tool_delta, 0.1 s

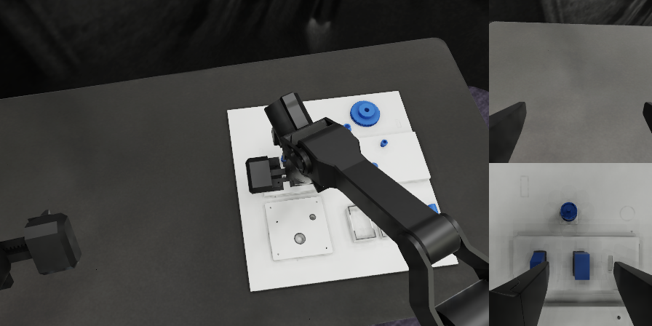R 89 709 304, -3 96 29, 99 -1 13, 49. L -296 484 140, -18 67 72, 97 2 23, 86. Camera 757, -1 91 42, 100 1 0

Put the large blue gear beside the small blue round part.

R501500496500500500498 L500500500500500500500
